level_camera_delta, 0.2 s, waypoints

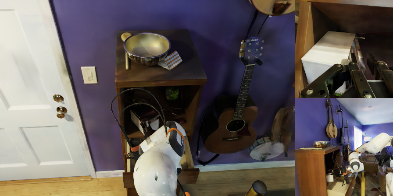R -14 879 764, -35 21 91, -16 -97 16, 24. Camera 1212, 1 69 73, 100 -1 0

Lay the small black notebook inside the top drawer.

R502498502502499501476
